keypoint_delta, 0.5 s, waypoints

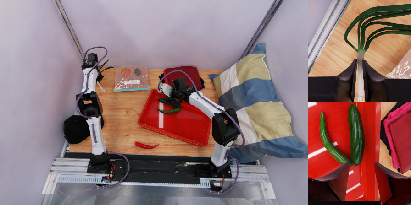R 143 880 575, -31 83 46, 36 -35 87, 51. L -392 890 731, -33 84 44, 83 3 55, 12. Camera 995, 1 85 53, 100 -1 0

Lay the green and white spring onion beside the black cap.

R500500500499502496501498504 L465528514493496500512498513
